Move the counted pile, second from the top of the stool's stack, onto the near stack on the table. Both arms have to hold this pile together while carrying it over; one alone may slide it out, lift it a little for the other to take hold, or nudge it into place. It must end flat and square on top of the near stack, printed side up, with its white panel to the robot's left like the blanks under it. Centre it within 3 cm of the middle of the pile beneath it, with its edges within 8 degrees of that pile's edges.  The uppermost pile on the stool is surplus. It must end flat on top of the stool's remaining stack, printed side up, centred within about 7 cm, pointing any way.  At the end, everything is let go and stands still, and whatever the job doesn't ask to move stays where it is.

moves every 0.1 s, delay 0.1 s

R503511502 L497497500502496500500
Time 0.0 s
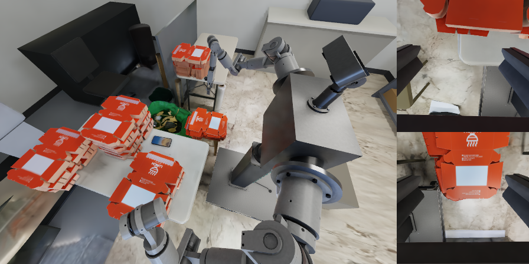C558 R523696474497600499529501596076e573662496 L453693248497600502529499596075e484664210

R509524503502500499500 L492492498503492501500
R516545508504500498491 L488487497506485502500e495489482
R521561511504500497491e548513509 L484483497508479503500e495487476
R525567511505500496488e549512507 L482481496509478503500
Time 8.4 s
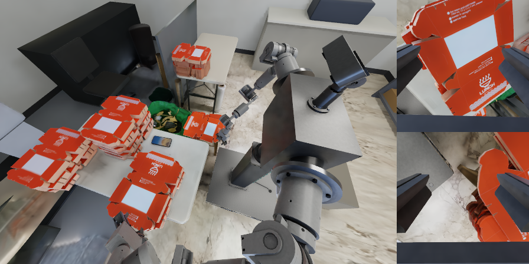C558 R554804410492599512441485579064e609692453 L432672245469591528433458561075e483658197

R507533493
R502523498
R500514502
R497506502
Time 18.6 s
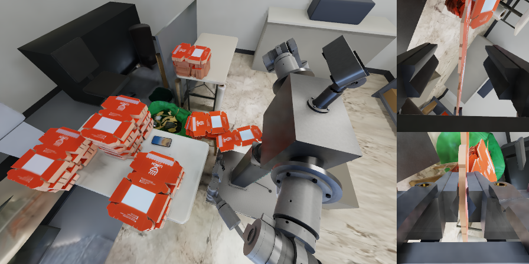C558 R635751393421555528462421549007e689649415 L550763353533543584463424554048e561691225

R500485503497500497494e516476513 L506504508e487501498
R500494502e508485502 L502502503e486501494
R501498501
hold
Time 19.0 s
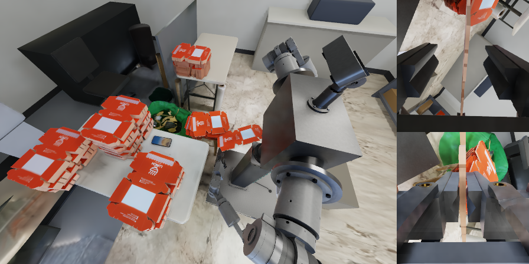C558 R635745394422558525460424552006e695640422 L553764357533542585461425553048e558691226

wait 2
R498494501499500499494 L502501508500500498495
R497489503497500498494 L504502516499501497495
R495479507494500496494 L506503526498502496488
R493471510492499494494 L507504534497503495492e471500530
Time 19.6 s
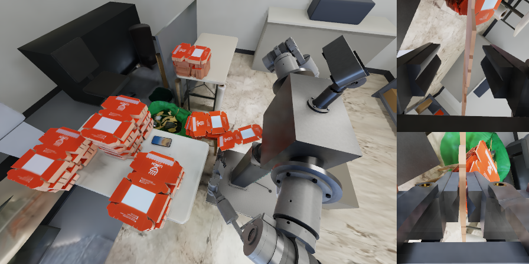C558 R633742395424560524459427555006e698636426 L553766361535542584459427554041e555691231

R496478509495499496494 L507503538497503495487e467498534
R498487506497500498494 L506503537497502495493
R499494502 L505503527497501496492
L503500520499501498500
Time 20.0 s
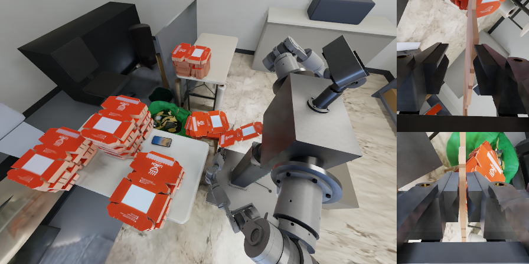C558 R632734398427566519455433559006e702624435 L556768375541544580455433559026e545690245

Re501494495 L503501511500501499475e485496512
Re501494495 L503502505500501499477e486498504
L501501502500500500489
hold
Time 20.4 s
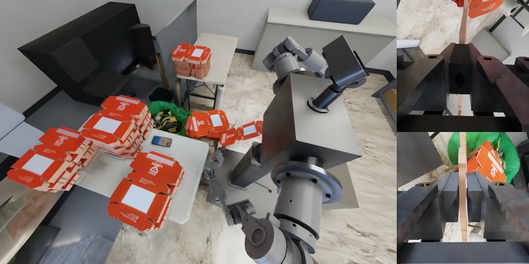C558 R632734398428566519454433558007e703622434 L556769380542543580455434560000e540689250

hold
hold
hold
hold
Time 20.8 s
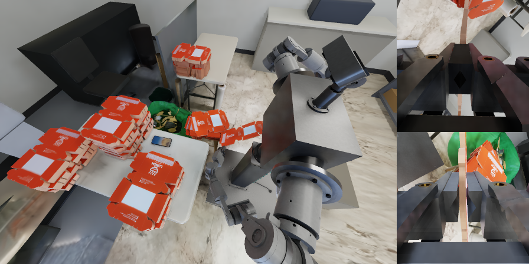C558 R632734398428566519454433558007e703622434 L556769380542543580455434560000e540689250

hold
L499498496500500500514
L497497493500500500511
L498498493498496503537
L498497494497491507528e506505467
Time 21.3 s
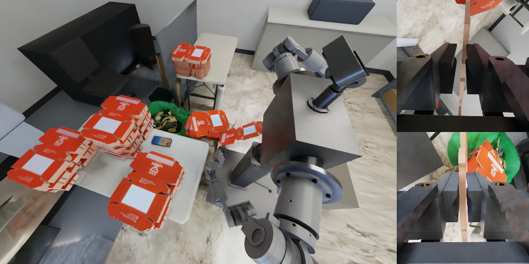C558 R632734398427566519455434560007e703622434 L557767379541544580454434559015e542689247

L500498495498491510518e510504468
L501499495497491510500
L501501497498495506500
L502502498
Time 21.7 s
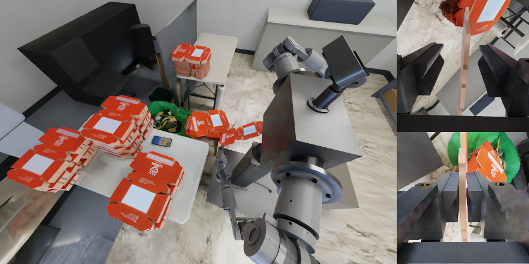C558 R632734398427566519454434559007e703622434 L556767377525552582454432557037e548691237

hold
hold
hold
L501503504
L502505508
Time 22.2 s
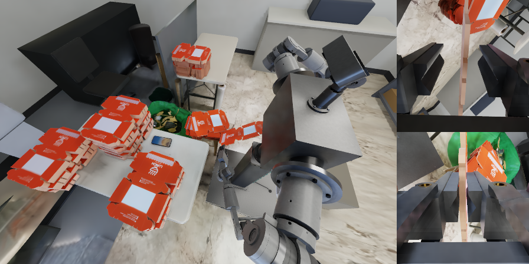C558 R632734398427566519454433559007e703622434 L557767377524552582454431557037e550691238

L503507515
L505509520e483497523
L505509521501500500495e479495525
L504510521501500501495
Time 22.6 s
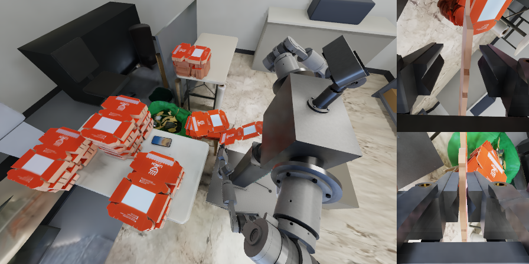C558 R632734398427566519454433559007e703622434 L559771384524552582454431557036e546690244

L503507516500500500495
L502504511
L501502508500499499469e486496511
L501501505500499499469e486496507
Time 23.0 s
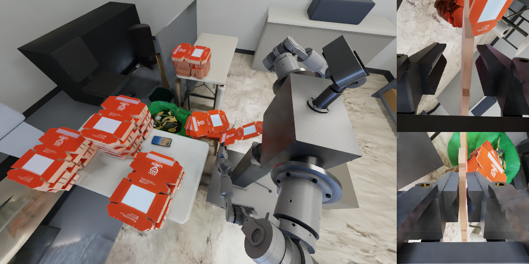C558 R632734398427566519454433559007e703622434 L560774389524551582455431556025e541688253

L499501501500500501482
L499500500500500500495
L499500501500500499495
L499500500500500500495
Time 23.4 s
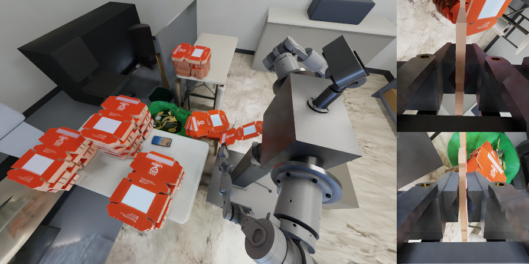C558 R632734398427566518454433558007e703622434 L561774391525551582455431556006e538687255

hold
hold
hold
hold
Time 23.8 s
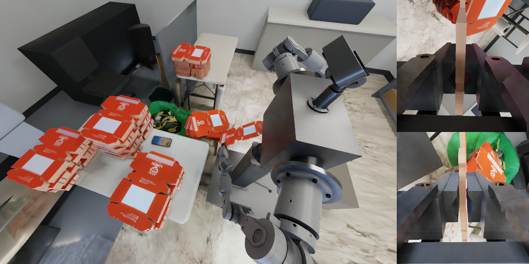C558 R632733398427566518454433558007e703622434 L561773391525551582455431557006e539687254

R501495499 L501496499499500499495
R502489498499500499494 L503492497
R502479497 L504484493498501500495
R503471496 L504476491497502499495
R502468497 L500471492
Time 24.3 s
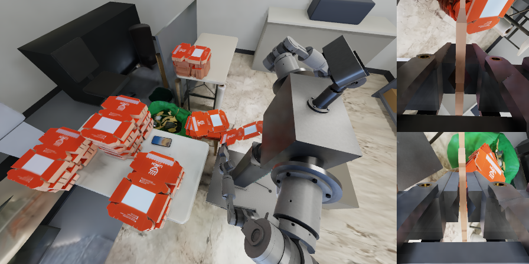C558 R632727396427567518455434560006e704617435 L562769388526553580454434559006e544689249

R500467498500499501495 L499468493499500501495
R500465500501498501495 L499465492499499502495
R500463502501497501495 L499463492498498502495e508502484
R500462503500496502495 L499461491498497502495e505501485
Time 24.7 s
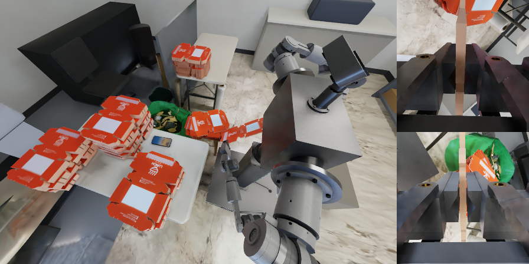C558 R632712395426566516454434560006e706607438 L562753386525555580454434560006e553690243

R501462503500495502495 L498459491499497503495
R499467501500495504495e499475513 L493457489498497505495
R497471500500496506495e499482509 L489456486498496507495
R494490493503498512495 L481460488501498513495e493501489
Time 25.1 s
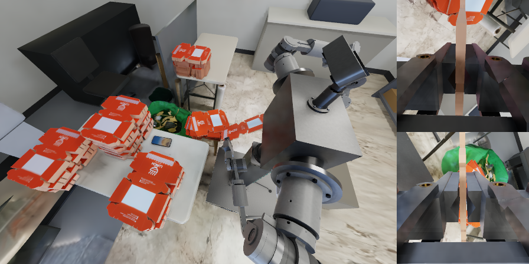C558 R631695396421561510456432559006e706601442 L559731382517558580455432558006e557691237

R493509487505500518495 L473464491504500518495e476503487
R487519484509500519495 L468472490507500520495
R483522483511500518495e488558449 L470476489509500519495
R478523483513499516495e481555448 L470483485511498517495
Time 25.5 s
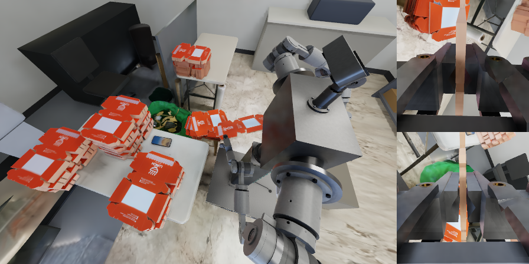C558 R627702389408536515476418551006e703620431 L548718377502552585476418551006e555691228

R475524483516499514495 L469488483513497515495e502497458
R464519485516497512495 L465492474514495512495e512493452
R457513486517494510495 L459493466515493510495
R453503488515491507495 L461494455514488507495
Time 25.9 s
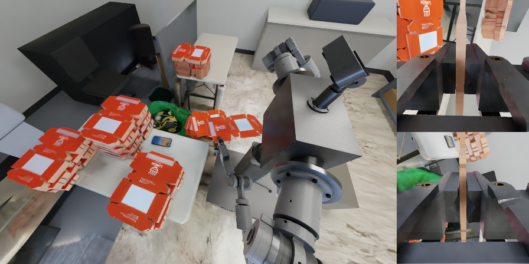C558 R615709383403516517490406533006e695638418 L534713369488534593490406533006e561688214

R450494491514488505495 L462491447513485505495
R452491494511487504495 L469491443510483504495
R451490496510486504495e497517543 L472491443508482504495
R450492496508484504495e493522550 L475492442506481503495
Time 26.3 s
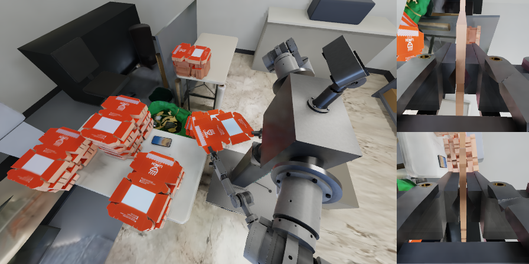C558 R594707378400508500493401514006e692646426 L518709347464515592493401513006e588678204

R447492496506484504495 L476491442505480503495
R442494494505484503495 L476494443504480502495
R438496492504484503495e475530541 L476498443502480502495e532474509
R437498490502485502495e468536536 L476499444500481501495e520480499
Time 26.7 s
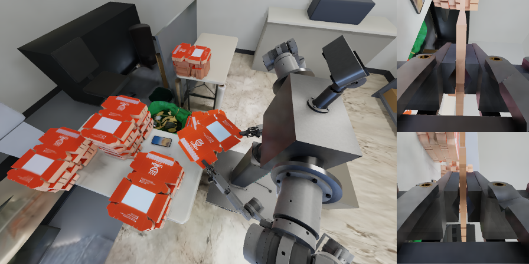C558 R570705374403504476495400505006e687655444 L506706322438507578495400505006e611664209

R436499486501485501495 L477500446500482499495
R435499483502486501495 L478501448501482499495
R435499482502486501495 L478500450501483500495
R436498481502487502495e442539514 L479499453500484500495
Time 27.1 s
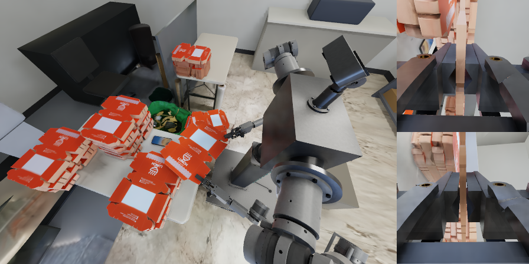C558 R543706367411504455494400503006e670670454 L496706299419507558494400503006e617658209

R436498480501488502495 L480499455501484500495
R436498479501487501495 L481500458501484500495
R436498479501487502495 L481500460501484500495
R436497479501488502495 L482499464501485500495
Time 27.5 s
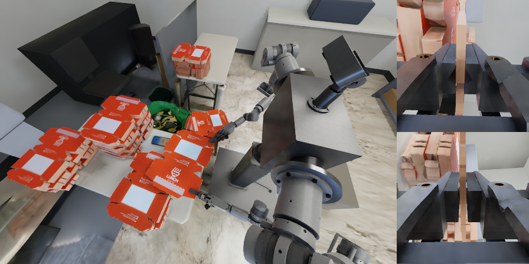C558 R516706357421504438493400502006e641685459 L488707280407507536493400502006e618657209

R435497479502488502495 L482499467500485500495
R435499480501488502495 L482501470500485500495
R436500481501488502495 L483503473501486500495
R439504482502489502495 L484508477501486499495e483517502
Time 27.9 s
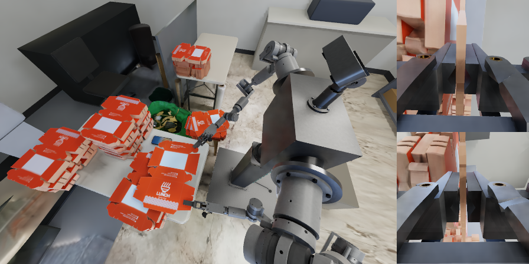C558 R490707347434505425492400501006e599687467 L480708265401507514493400501006e615661211

R441508483502490501495 L485512480501487499495e480520504
R454508486501492502495e448483476 L488511486501490499495
R466505488501493503495 L491508490501492500495
R480506491502495502495 L494505493500495500495e486511497
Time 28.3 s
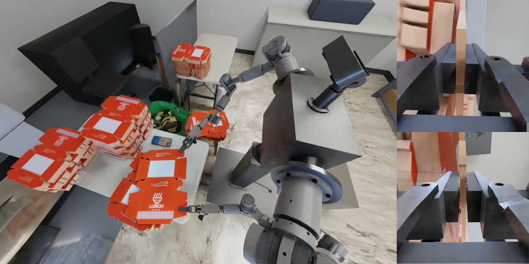C558 R468711341445505417491400500006e564677466 L474712258400508498492400499006e609668213

R489502494502497502495 L496502496e486509491
R494501498 L499502498
hold
hold
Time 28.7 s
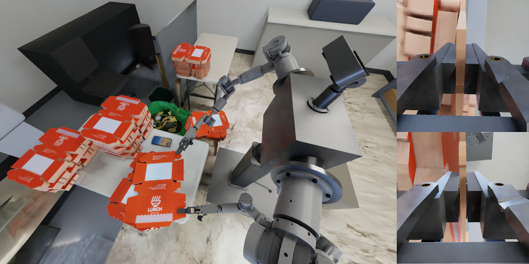C558 R464712339448505415492400499006e561677459 L473713256400508494492400499006e605670212

hold
R500500500501500501514
R500500500501500501513
R500500500500500501511
hold
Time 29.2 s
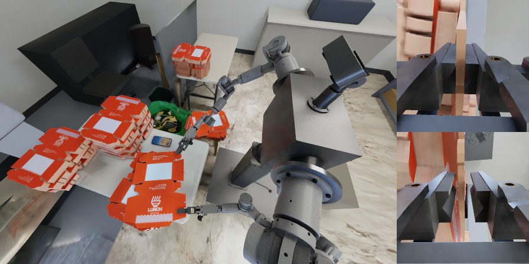C558 R463712339448506415492400498016e561677460 L473713256401508494492400499006e605670212

hold
R500500500
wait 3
R502499504500500500505
R503498507500501500505 L500500500500499500495
R511499520501501500508 L501499502499497501495e487509496
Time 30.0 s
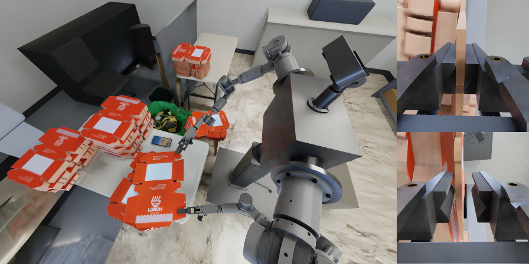C558 R463711340448505415492400499019e562677461 L473713256401508494492400499006e604671212

R519499530500500500506 L502498504497496502495e481512496
R496497527501504500507 L504499509496493503495
R473494520503508499500 L507498514495490503495
R458489523504511497507e492493505 L506507513498491503495
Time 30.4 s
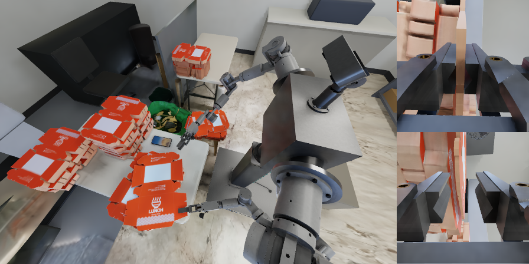C558 R464711351444507418492400497027e566676469 L475713258401505485495400501006e599675215

R450486528505513496506e489492503 L504515510501492504495e467521519
R448483534506514493511 L501512507501495503495e470517510
R451482536507513491508 L499507504500498502495
R468475533509508486516 L500503502500499501517
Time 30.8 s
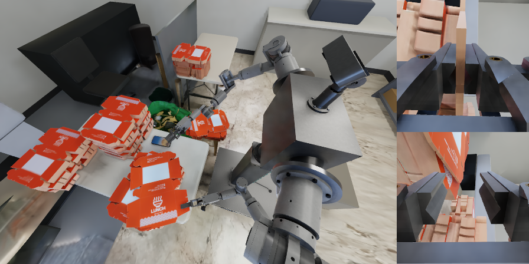C558 R443705363430519431483402491036e561671472 L477718262403501475499400500006e589682223

R484469528512502482512 L500500501499499500517e484506494
R510462515513492486517e462436538 L502500501499500500530e481507490
R533456503511485489510e475440532 L504500502500501500520
R547460498507483491513 L513500504500500500515
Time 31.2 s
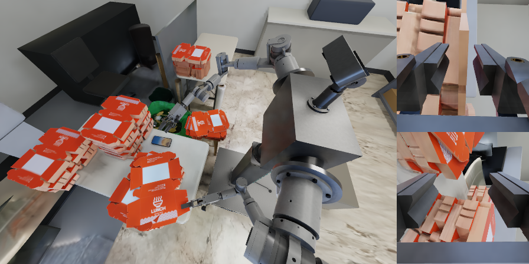C558 R442690371439545434463411473054e546650485 L477719262403500475500400500030e585684221

R549462498507480496508 L521499506499500500507e496501500
R550464501507480498510e504492510 L525500507499502500500e495501493
R554467503507481498507e506499507 L525500507499504500500
R549474506507482500508 L510499496499515500500
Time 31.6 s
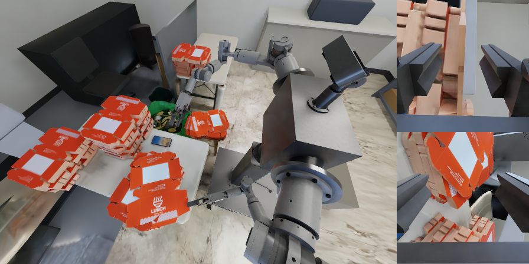C558 R467673371466558426472419449067e544636493 L488719265403501477499400499040e583682213

R543479508506484502506 L496499485499525500500
R529486507504489501505e503503502 L491500473498528500500e470473400
R516492505502494501500e502508497 L487499466498529500500e457463401
R507497502 L486499467497529500500
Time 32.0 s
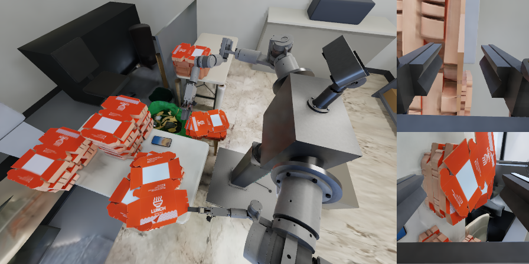C558 R479666374477562425483421440072e545635495 L485718257401500512500400498040e577674187

R502500501 L487500471497529501500
Re501515490 L484500476498529501500
Re501519487 L482499482497528502500
L478499486497528502500e442466476
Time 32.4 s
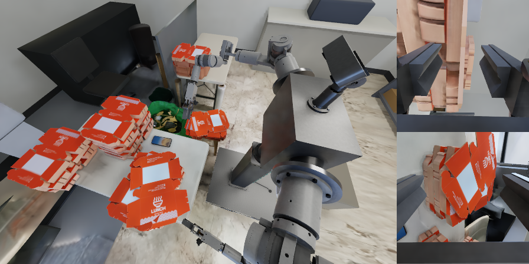C558 R481665374478562425484422440072e545639493 L479719244415501552498400498040e553656158

L473499489498529502500
Re501517486 L473499491498526502500
Re502523482 L475498495499522502500
R501502499 L482498498499515503500
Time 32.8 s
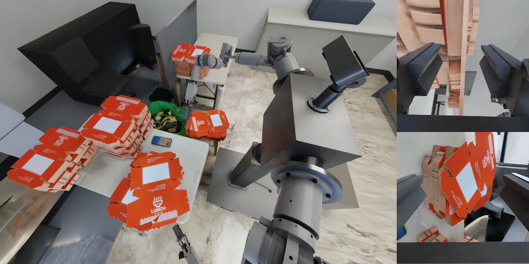C558 R481665374478562425484422440072e546642491 L468719239442501582498400500040e530645152

L488498500499509503500
L495499501500505501500
Re501513489
Re501511490
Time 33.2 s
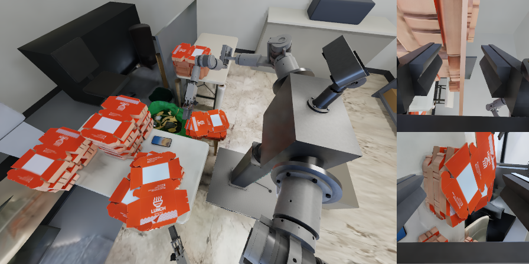C558 R481665374478562425484422440072e546645489 L464719239453501588499400500040e523645155

hold
hold
hold
hold
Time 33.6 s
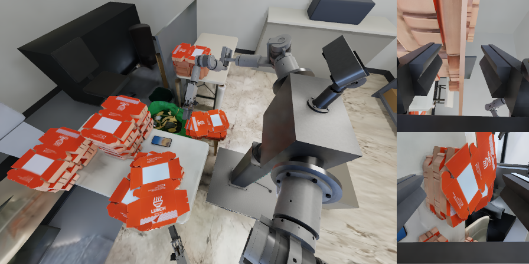C558 R481666374478562425484422440072e546647487 L464719239453500588499400500040e523645155

hold
hold
hold
hold
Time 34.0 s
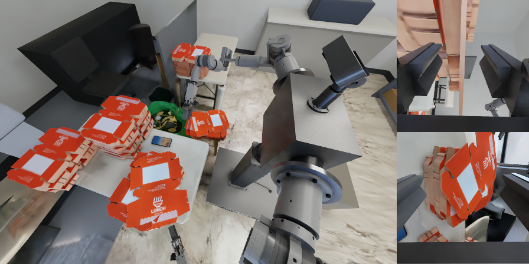C558 R481666374478562425484422440072e546647487 L464719239453500588499400500040e522645155

L497500507500499500490
L494500514500498500490
L493500515500498500483
L494500514500499500491
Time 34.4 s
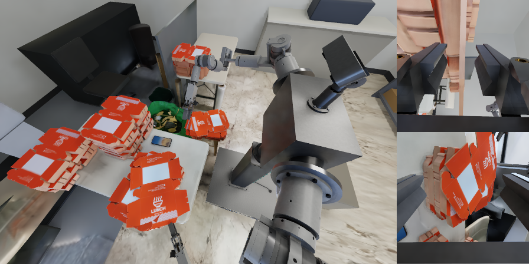C558 R481666374478562425484422440072e546647487 L463719243452501588500400501028e522646155

L496500509500500500475
L497500505500500500481
L498499503500500500492
L499499501500500500495
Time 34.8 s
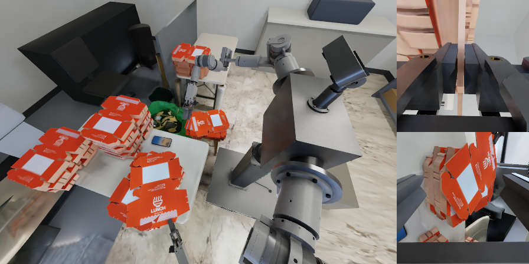C558 R481666374478562425484422440072e546647487 L462718246452500588500400500006e522646155

L503498502499496500495
L507496504498493499495
L514492509498489498495
L518487511497485498495
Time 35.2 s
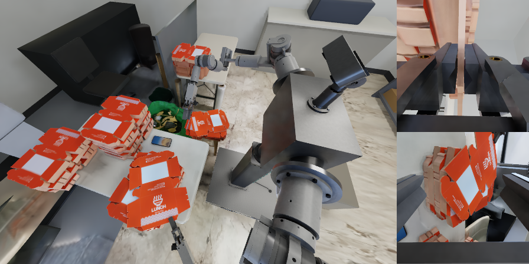C558 R481666374478562425484422440072e546647487 L463716249445502584500400502006e526645154

L520491512498483497495
L521496514499482497495
L518499516500482498495
L518500518501482499495
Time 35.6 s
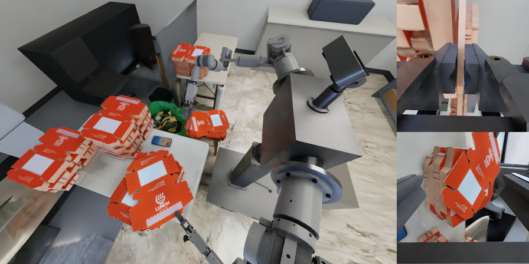C558 R481666374478562425484422440072e546647487 L471713255426506567497400505006e542648152

L516501519501482499495e559535528
L514501520501483499495e559535535
L513501521501482499495
L512500522501482499495
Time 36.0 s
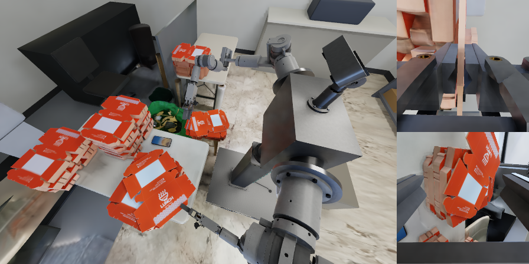C558 R481666374478562425484422440072e546647487 L478713264411506546496400504006e565662165

L510501522501482500495
L508501524502482500495
L507506525502483501495
L506511525501483503495
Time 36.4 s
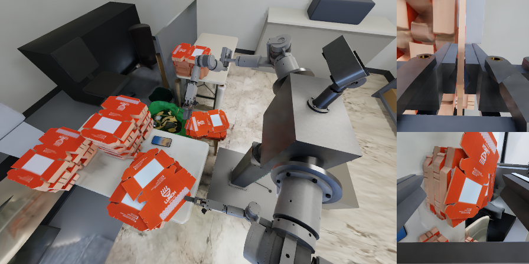C558 R481666374478562425484422440072e546647487 L482714274402505520495400502006e581675190

L504510523501484503495
L502508521501486503495
L500505514500491502495e484513539
L499502509500495501495e480510520
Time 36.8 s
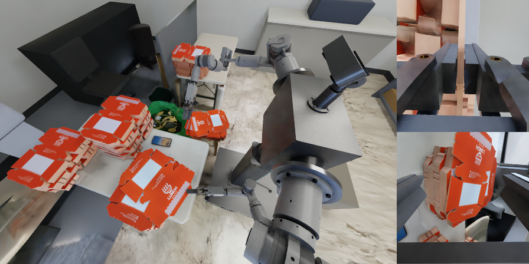C558 R481666374478562425484422440072e546647487 L484718284400501497499400500006e583684218

L499501504500498501517
L500500501500499500517
L500500500500500500515
L500500500500500500505
